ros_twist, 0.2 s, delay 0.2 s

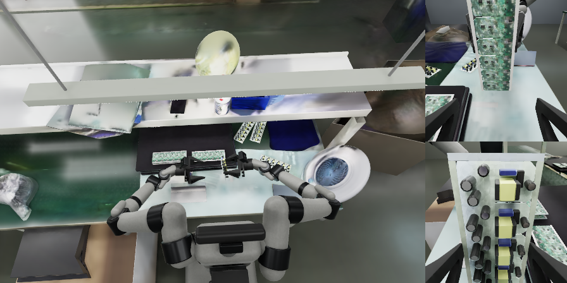R 390 -41 194, 4 99 -16, 100 -4 -2, 63. L 390 71 171, -2 -100 -9, -100 2 0, 79. Camera -114 50 1323, 50 -3 -87, -7 -100 0

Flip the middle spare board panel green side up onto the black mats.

right_twist: {linear: {x: -0.001, y: 0.032, z: 0.005}, angular: {x: 0.17, y: -0.05, z: 0.04}}
right_gripper: {position: 0.058}
left_twist: {linear: {x: -0.005, y: -0.034, z: -0.002}, angular: {x: -0.11, y: 0.02, z: -0.03}}
left_gripper: {position: 0.080}
